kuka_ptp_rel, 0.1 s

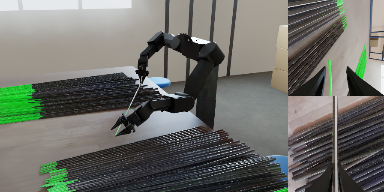R joints -25 87 54 -115 -60 28 31, 277 -324 138, 24 44 -86, 88 -47 0, 9. L joints 48 -19 10 48 65 29 -43, 682 418 138, 82 -14 -55, 50 -27 82, 38. Camera 987 1688 805, -32 -88 -34, -94 34 0

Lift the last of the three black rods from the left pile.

R: PTP_REL {A1 -0.04, A2 -0.21, A3 -0.04, A4 0.17, A5 -0.07, A6 -0.08, A7 -0.12}
R: GRIP(0.0)
L: PTP_REL {A1 -0.13, A2 0.00, A3 -0.17, A4 0.02, A5 -0.14, A6 0.15, A7 -0.09}
L: GRIP(40.5)
